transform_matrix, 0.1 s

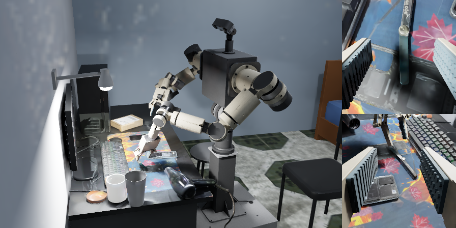R 409 -48 214, 50 73 -46, 85 -50 14, 36. L 540 145 64, 11 -57 -82, -98 -18 0, 52. Camera 948 1674 871, -32 -88 -34, -94 34 0
right matrix: 0.124 0.855 0.504 0.409 0.466 -0.499 0.731 -0.048 0.876 0.144 -0.460 0.214; gripper: 0.036
left matrix: 0.146 -0.984 0.106 0.540 -0.803 -0.181 -0.568 0.145 0.578 -0.002 -0.816 0.064; gripper: 0.052

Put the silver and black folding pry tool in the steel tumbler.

right matrix: 0.126 0.854 0.504 0.410 0.466 -0.500 0.731 -0.048 0.876 0.143 -0.461 0.214; gripper: 0.037
left matrix: 0.147 -0.983 0.106 0.538 -0.802 -0.181 -0.569 0.143 0.578 -0.001 -0.816 0.028
